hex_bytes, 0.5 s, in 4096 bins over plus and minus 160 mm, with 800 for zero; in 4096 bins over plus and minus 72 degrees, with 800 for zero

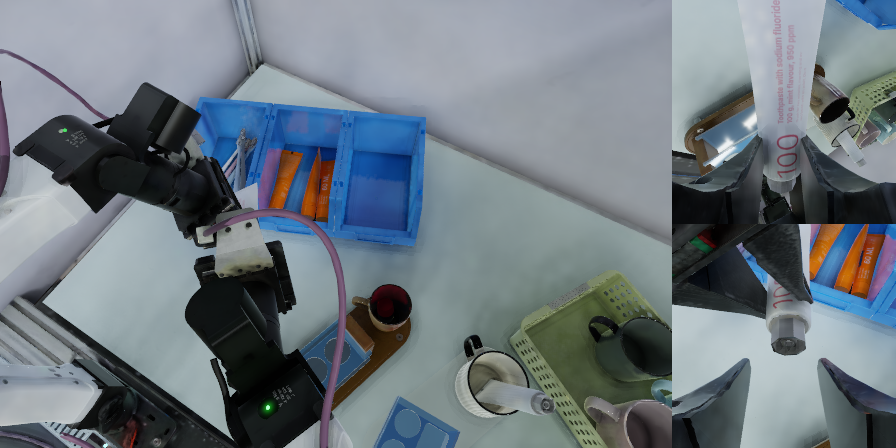R -125 554 212, -23 42 88, 97 1 25, 47. L -141 553 267, 42 89 18, 80 -46 40, 23. Camera 770, -1 89 45, 100 2 0

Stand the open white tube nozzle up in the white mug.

7FD8037FD7FD8078066FD800800800800800800FFF
